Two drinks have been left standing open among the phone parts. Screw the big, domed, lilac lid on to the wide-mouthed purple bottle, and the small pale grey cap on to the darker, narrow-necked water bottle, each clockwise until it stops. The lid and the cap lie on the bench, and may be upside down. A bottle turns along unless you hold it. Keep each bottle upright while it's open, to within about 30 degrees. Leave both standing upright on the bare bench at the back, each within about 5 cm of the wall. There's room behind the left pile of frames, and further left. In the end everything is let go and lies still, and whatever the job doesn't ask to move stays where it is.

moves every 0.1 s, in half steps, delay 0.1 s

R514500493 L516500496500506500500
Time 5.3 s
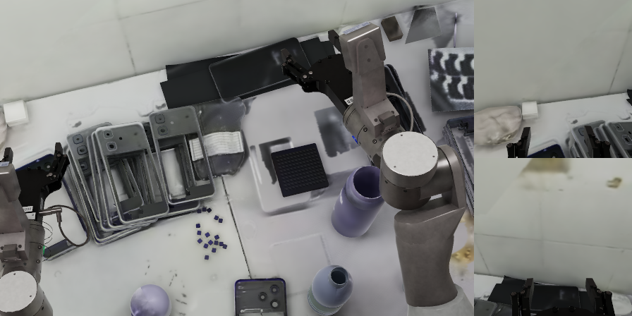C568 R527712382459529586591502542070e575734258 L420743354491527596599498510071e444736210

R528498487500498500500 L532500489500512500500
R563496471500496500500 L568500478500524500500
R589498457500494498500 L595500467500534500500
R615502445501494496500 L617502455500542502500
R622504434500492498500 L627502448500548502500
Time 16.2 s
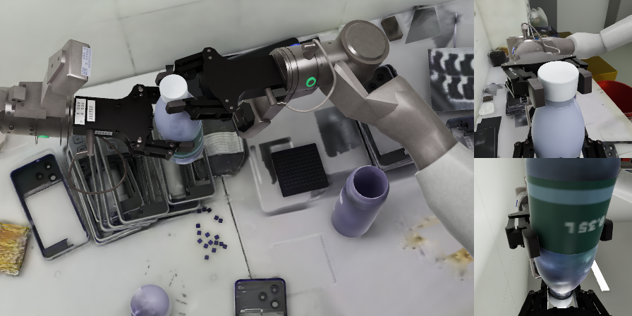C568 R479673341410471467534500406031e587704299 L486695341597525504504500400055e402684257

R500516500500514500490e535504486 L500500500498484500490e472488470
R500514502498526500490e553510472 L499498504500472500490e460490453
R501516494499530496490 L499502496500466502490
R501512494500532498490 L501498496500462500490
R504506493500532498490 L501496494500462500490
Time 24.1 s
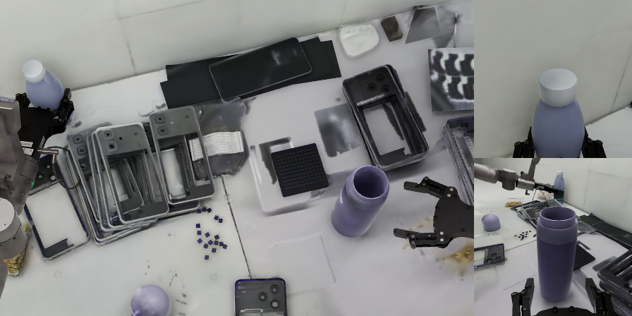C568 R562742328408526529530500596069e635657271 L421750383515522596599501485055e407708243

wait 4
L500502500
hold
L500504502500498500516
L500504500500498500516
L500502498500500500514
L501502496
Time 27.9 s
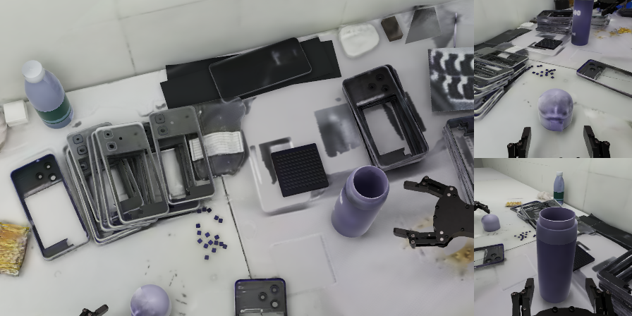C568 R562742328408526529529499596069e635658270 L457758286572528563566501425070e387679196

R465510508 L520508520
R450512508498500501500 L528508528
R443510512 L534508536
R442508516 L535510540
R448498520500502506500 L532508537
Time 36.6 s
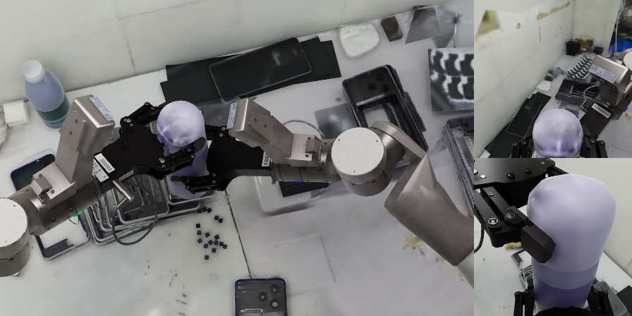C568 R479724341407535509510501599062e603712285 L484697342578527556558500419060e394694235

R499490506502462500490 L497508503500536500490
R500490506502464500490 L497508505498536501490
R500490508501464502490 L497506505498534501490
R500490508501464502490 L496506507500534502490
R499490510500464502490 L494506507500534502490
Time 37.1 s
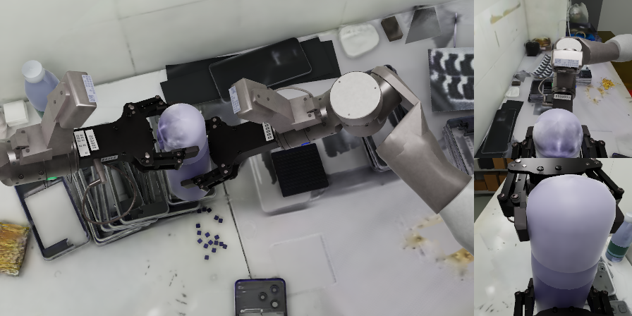C568 R480724339410535476474500597062e595706295 L484698341593527525526500403060e397691245

R499490510500464500490 L496506507500536502490
R500500500500500500490 L500500500500500500490
R500500500500500500490 L500500500500500500490
R507502489498490500490 L501502488500510500490
R499498510 L498498508
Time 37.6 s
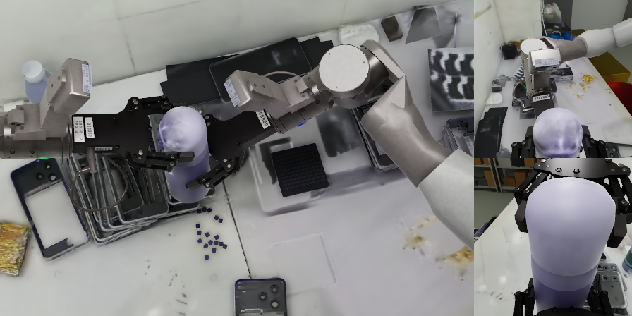C568 R479724339414535463461500592062e589703300 L484698340596527512513499401061e400689251

R503500505 L500500502
R503502503
R503500503
R502498509498508501490 L499492504502496500490
R501496513498514501490 L498482508501490502490
R501496513500514502490 L496478507501490502490
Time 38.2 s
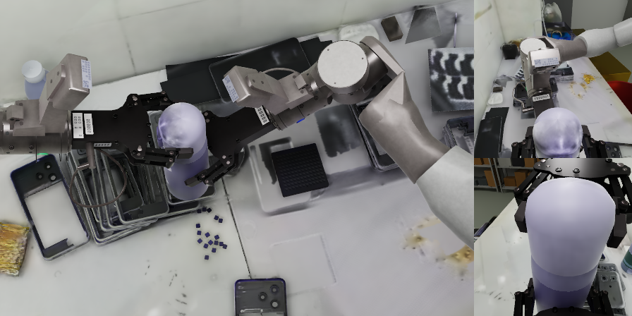C568 R479723340413535465463500593062e588702301 L484697341595528514515500401061e401689252

R504498509500510500490e523488500 L497476503502492500490
R506504508498496500490e502476517 L498480501502506499490
R509508504500482498490 L499486498502520499490
R506510510501480496490 L499488504502522499490e518468542
R506510510501482496490 L497488503500520498490e517466537
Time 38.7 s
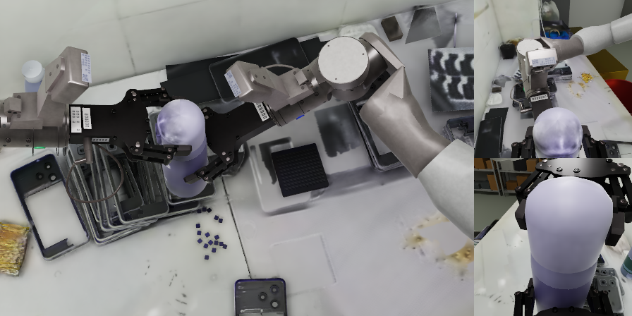C568 R480722340415533460457500590063e587699303 L484696341596528508509500400061e401687255

R503508505500490498490e481478518 L500490502502512500490
R501506502 L504488501
R502506500 L504490499
R502506500 L504490499
R502506500 L504490499
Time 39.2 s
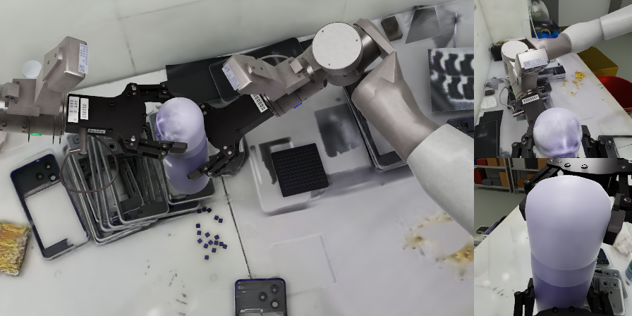C568 R479721341417534456453499588063e584696306 L483695342596529504504500400060e403683258

R502506500 L502490499
R502506500 L502490499
R502506500 L502490499
R502506500 L502492499
R502506500 L502492499
R502508500 L502494499
R502508500 L502494499500500498514
R502508500 L502494499500500498511
R502508500 L502496499500500498509
R499494504 L493520504
R499494504 L493518502
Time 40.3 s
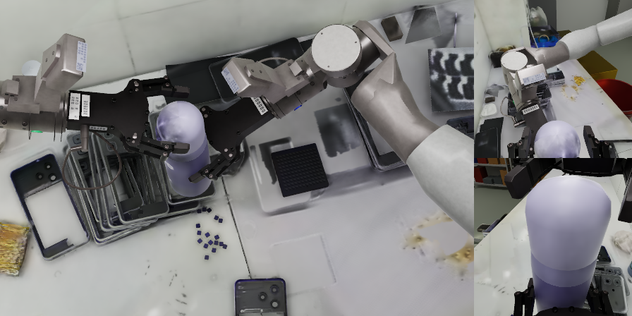C568 R480723340417535456453500588063e584696306 L484693341596527503503502400070e403683259

R499494504 L496512501
R500496502 L498508501
L498504501
hold
L490500499500492502500
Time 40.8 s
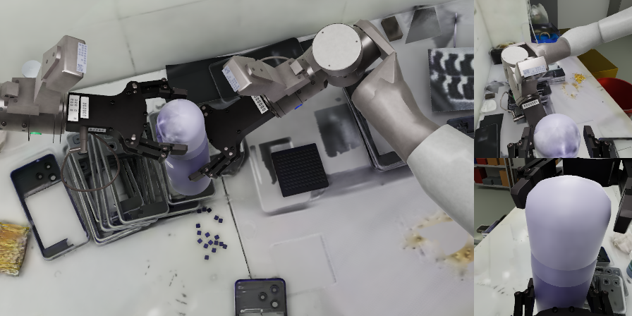C568 R480723341417534456453500588063e584696306 L484694341596528503503501400070e402683257

Re508480508 L479500501500484500500e471488468
R497498505500504500490e512476509 L455496497500472500500e452488438
R500506515501506496490 L437498496500464502500
R485500533500520500490 L423492493500464500500
R474502553500532500490 L417490493500466500500
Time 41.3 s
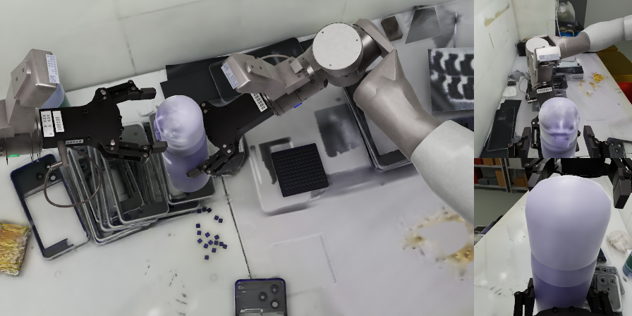C568 R478723345414535463460500592063e585694306 L472694342592528528529500404070e394682245

R466500568498542500490 L423490495500478500500
R457500580498550501490 L431490495502490500500
R453496579500554502490 L453490498
R451498572500554502490 L467492502
R445498560500552502490 L485492500
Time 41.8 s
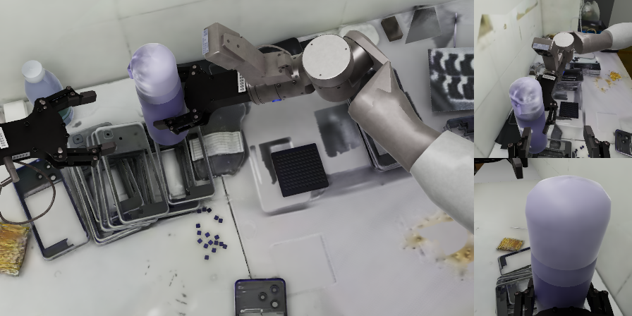C568 R468723367407535507507500600063e585698304 L457693341588529537539500408070e389680234

R445502554500550502490 L491492502
R445510546499550504490 L498494500
R444516541499552504490 L498494500
R446528534498552501490 L500494500
R446532527500550502490 L500494500
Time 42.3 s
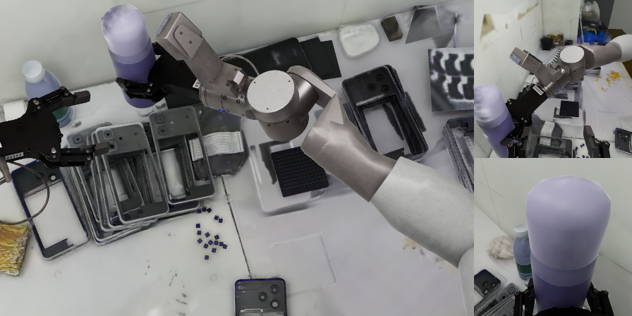C568 R458726383419535548551499586063e575705302 L456692341588529538539500408070e388680234

R455544524500544502490 L500496500
R460552519498538501490
R472558513498526501490
R476562504500514502490
R489560503500506500490
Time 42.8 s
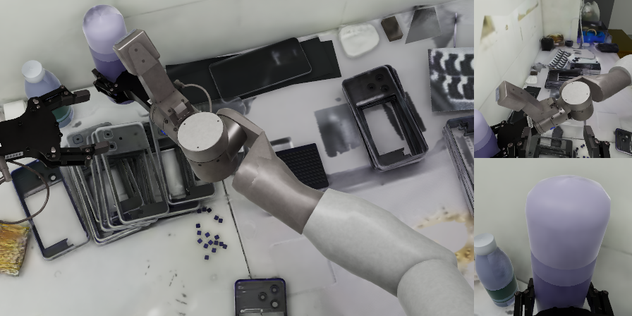C568 R450738390441534573578501563063e556711296 L456692341588528538539501408070e388680234

R492556498
R495538497
R495530495
R493516494
R495510495
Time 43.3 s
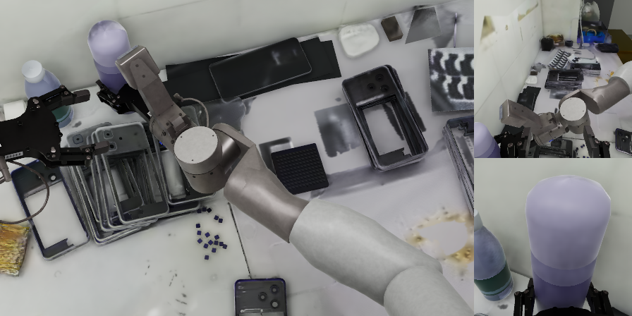C568 R449747390441534573578501562063e552712294 L456692341588528538539501408070e388680234

R495508495
R497508495
R497508495
R497508495
R497508495
R498508493
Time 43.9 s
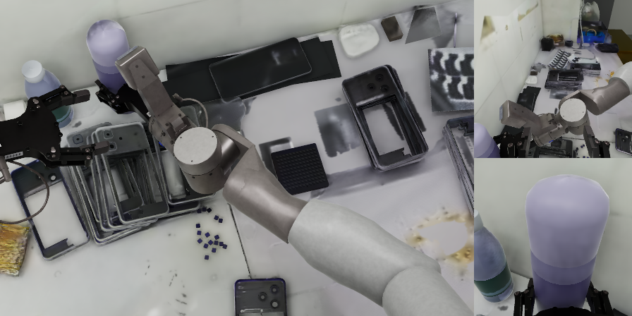C568 R449747390441534573578501562063e552712294 L456692341588528538539501408070e388680234

R499508496
R499508496
R501508496
R501508496
R501506496499500498514
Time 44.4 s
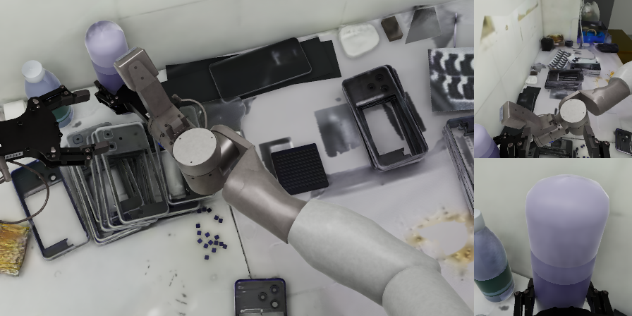C568 R449747390441533573578501563063e552712294 L456692341588528538539501408070e388680234

R501506496499500498508
R500506498500500500507
R503496503
R509494496
R513488491
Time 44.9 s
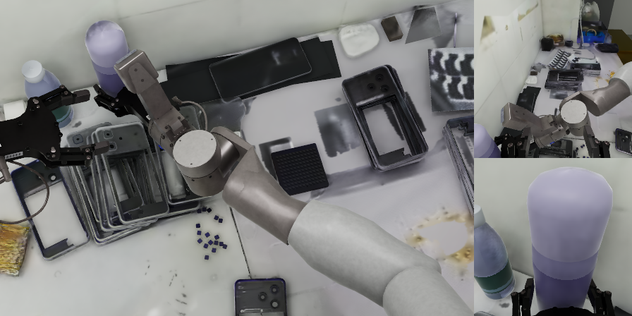C568 R449748389441534573578500563069e554713294 L456692341588528538539501408070e388680234

R520482476e543508503
R532478465e558514498
R540470450
R544466441
R548460440
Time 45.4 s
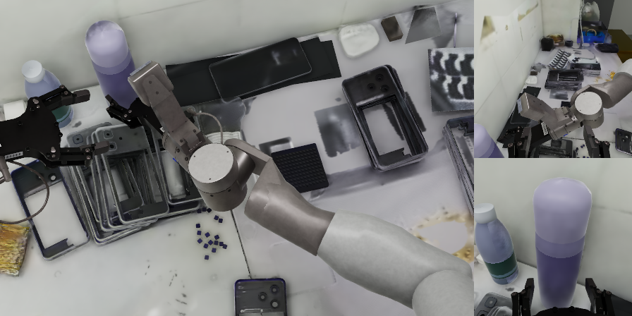C568 R456743381441534573578500563069e564716293 L456692341588528538539501408070e388680234

R548458442
R536466457
R524474471
R513486489
R504492499
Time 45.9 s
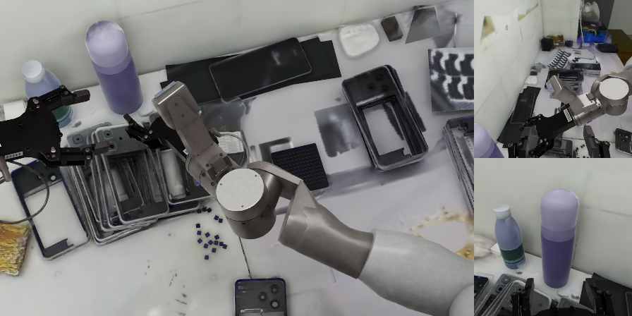C568 R465736370441534573578500563069e577719289 L456692341588528538539501408070e388680234

R501496502
R501496502
R501496502
R502496500
hold
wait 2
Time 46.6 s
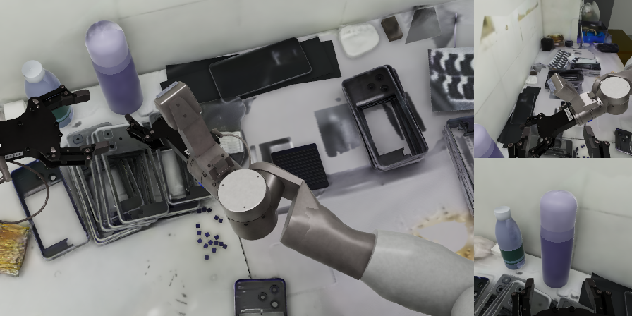C568 R465735370441534573578500563069e578719289 L456692341588528538539501408070e388680234

hold
hold
hold
hold
hold
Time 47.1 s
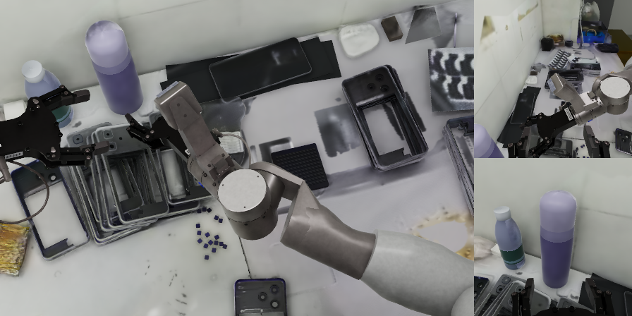C568 R465735370441534573578500563069e578719289 L456692341588528538539501408070e388680234

hold
hold
hold
hold
hold
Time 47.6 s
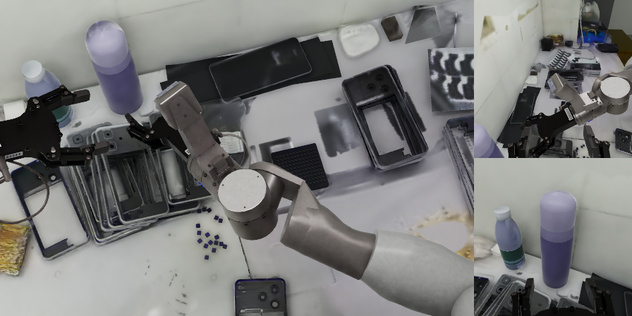C568 R465735370441534573578500563069e578719289 L456692341588528538539501408070e388680234

done
